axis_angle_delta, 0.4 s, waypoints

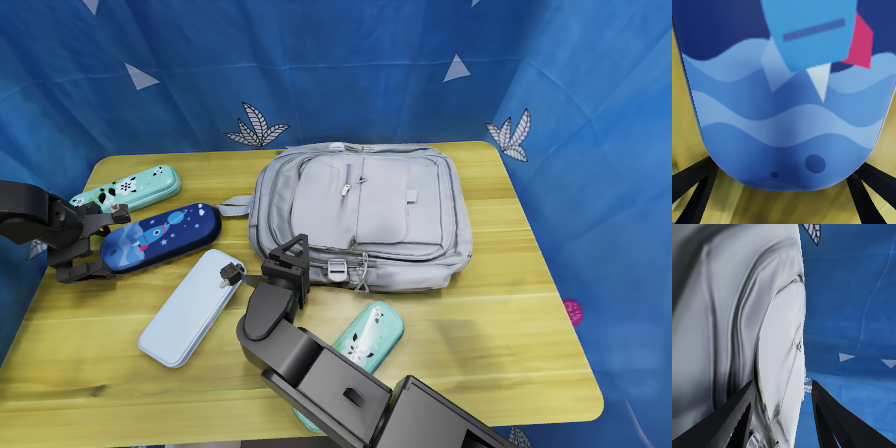R 448 90 73, 93 -25 -26, 25 -7 97, 43. L 459 485 20, 4 -5 -100, -91 -41 -1, 99. Base. Camera 217 24 558, 50 1 -87, 1 -100 -1

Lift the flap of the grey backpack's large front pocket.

right position: 0.2 -0.2 -0.1; rotation: 0.71 0.71 -0.01 0.1; gripper: 4.4
left position: 0.0 -0.2 -0.2; rotation: 0.94 0.20 0.28 0.1; gripper: 10.0
base: 0.0 0.0 0.0
